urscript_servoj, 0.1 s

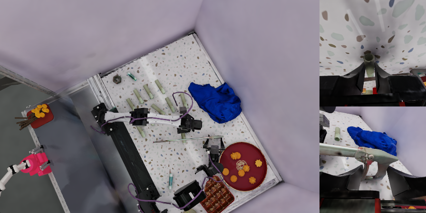R joints 1 126 61 61 -52 -21, 517 -173 95, 60 80 -4, 77 -57 31, 69. L joints -38 149 136 -77 -1 -104, 382 -36 19, 2 0 -100, 91 -41 2, 25. Camera 219 -13 1434, 9 13 -99, 84 -54 0
servoj([0.0089, 2.1975, 1.0640, 1.0715, -0.9137, -0.3636]) # right
rq_move(56) # right
servoj([-0.6655, 2.5939, 2.3787, -1.3388, -0.0199, -1.8092]) # left
rq_move(183) # left

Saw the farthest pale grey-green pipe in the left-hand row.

servoj([0.0778, 2.0940, 0.8735, 1.1514, -0.8819, -0.4263]) # right
rq_move(168) # right
servoj([-0.6651, 2.5903, 2.3601, -1.3294, -0.0180, -1.8055]) # left
rq_move(255) # left
